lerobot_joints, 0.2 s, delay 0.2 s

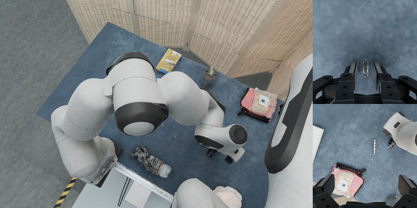R joints -19 -32 3 -128 2 97 96, 373 -342 452, 0 0 -100, -40 92 0, 85. L joints -35 33 -23 -124 26 152 -16, 274 -234 24, 0 0 -100, -96 29 0, 22. Camera 24 -47 1021, 31 16 -94, 46 -89 0
{"right_j1.pos": -18.7, "right_j2.pos": -31.6, "right_j3.pos": 3.5, "right_j4.pos": -128.3, "right_j5.pos": 1.8, "right_j6.pos": 96.8, "right_j7.pos": 95.5, "right_grip.pos": 100, "left_j1.pos": -35.4, "left_j2.pos": 32.7, "left_j3.pos": -23.1, "left_j4.pos": -123.7, "left_j5.pos": 26.1, "left_j6.pos": 151.7, "left_j7.pos": -16.5, "left_grip.pos": 26}

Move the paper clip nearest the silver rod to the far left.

{"right_j1.pos": -18.7, "right_j2.pos": -31.7, "right_j3.pos": 3.5, "right_j4.pos": -128.4, "right_j5.pos": 1.8, "right_j6.pos": 96.8, "right_j7.pos": 95.5, "right_grip.pos": 100, "left_j1.pos": -35.8, "left_j2.pos": 33.4, "left_j3.pos": -22.6, "left_j4.pos": -123.7, "left_j5.pos": 26.6, "left_j6.pos": 152.4, "left_j7.pos": -16.9, "left_grip.pos": 26}
